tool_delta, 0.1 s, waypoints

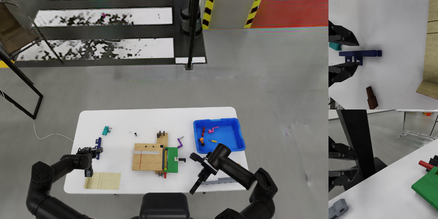R 140 1275 159, -49 64 -59, 42 77 48, 20. L -485 1308 431, -2 87 50, -100 0 -4, 39. Camera 1339, -2 87 49, 100 2 0

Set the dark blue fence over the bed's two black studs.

R500500500500500500501 L498500505500500500501
